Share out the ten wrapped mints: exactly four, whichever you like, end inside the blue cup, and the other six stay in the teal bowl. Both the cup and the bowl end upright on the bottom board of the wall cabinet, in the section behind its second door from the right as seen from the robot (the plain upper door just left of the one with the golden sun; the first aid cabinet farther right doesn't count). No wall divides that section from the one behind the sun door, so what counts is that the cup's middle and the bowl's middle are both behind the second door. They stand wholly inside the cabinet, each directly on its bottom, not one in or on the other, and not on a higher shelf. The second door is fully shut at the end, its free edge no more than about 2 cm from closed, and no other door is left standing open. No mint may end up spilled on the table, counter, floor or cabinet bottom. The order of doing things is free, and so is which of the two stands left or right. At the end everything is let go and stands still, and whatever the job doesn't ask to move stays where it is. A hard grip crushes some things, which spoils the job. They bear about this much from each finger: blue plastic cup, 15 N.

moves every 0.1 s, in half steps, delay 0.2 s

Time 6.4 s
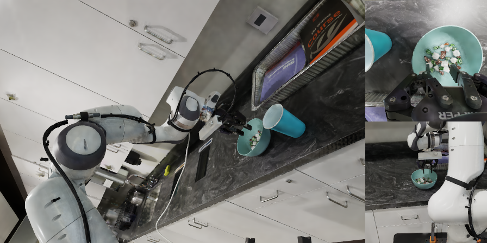C513 R422616447502600497411503545047e392485354

R501566513506506498500
R502556515506506498500
R502546515506506498500
R503534512506506498500
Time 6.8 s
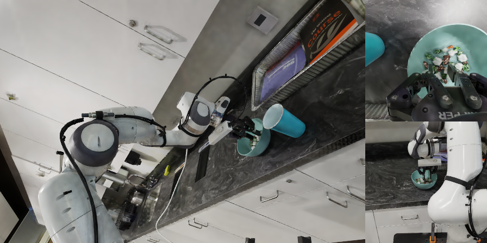C513 R422628447502600496411503545037e394491359

R500530512506506498500
R502526511505506497500
R501518509505506497500
R499518510505506497500
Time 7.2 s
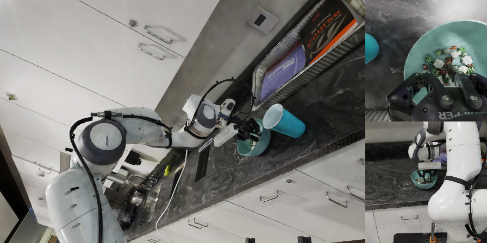C513 R422633447502600496411503546037e395494361

R498518508506506498500
R500514507506506498500
R500514504506506498500
R500514504506506498500
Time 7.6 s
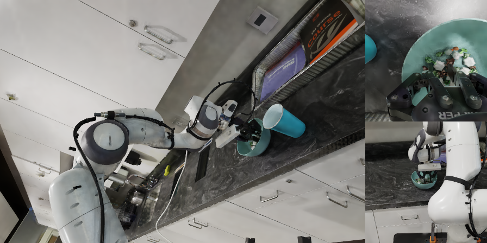C513 R422636447502600496411504546037e395495362

R498512501506506498500
R497512499506504498500
R496508498504504500500
R495504496504506500500
